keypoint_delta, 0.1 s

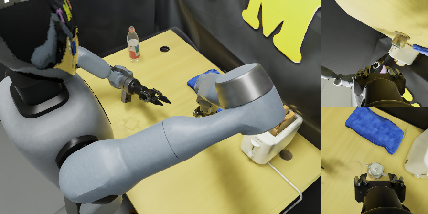R 187 892 664, 11 96 24, 91 0 -42, 75. L 15 859 747, 74 -15 -65, 64 45 62, 48. Camera 1026, 0 76 65, 100 1 0

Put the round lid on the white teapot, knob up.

R496473495496499504505500501 L500500500503502503497498497
